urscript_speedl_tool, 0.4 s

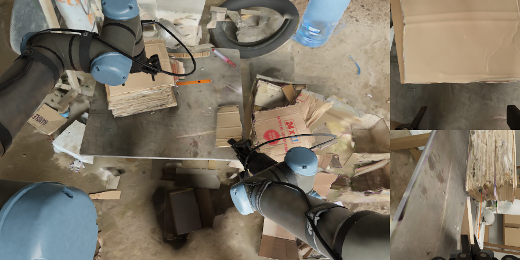R 132 844 434, -57 33 75, -20 -94 26, 4. L -169 692 571, -4 98 17, 98 0 22, 87. Camera 923, 1 87 50, 100 -1 0

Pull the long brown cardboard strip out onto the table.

speedl(in_tool([-0.003, -0.017, 0.008, 0.01, 0.00, 0.00]), a=5) # right
rq_move(198) # right
speedl(in_tool([0.000, 0.000, 0.000, 0.00, 0.00, 0.00]), a=5) # left
rq_move(1) # left
